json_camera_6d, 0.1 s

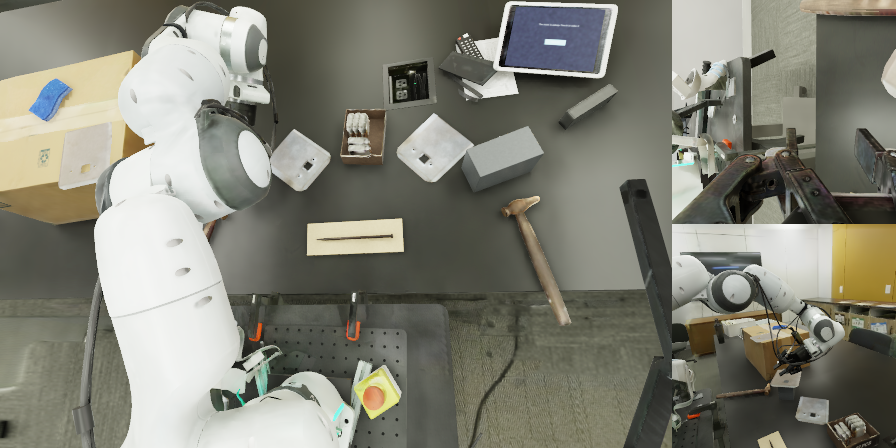R -244 -121 881, -17 94 30, 18 -27 95, 47. Camera 954, -20 -28 -94
{"arm": {"position": [-0.244, -0.121, 0.881], "rotation": [-0.970, -0.211, 0.123, 0.179, -0.272, 0.946], "gripper": 0.047}}

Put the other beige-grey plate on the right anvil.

{"arm": {"position": [-0.261, -0.118, 0.876], "rotation": [-0.995, 0.032, 0.091, 0.074, -0.354, 0.932], "gripper": 0.046}}
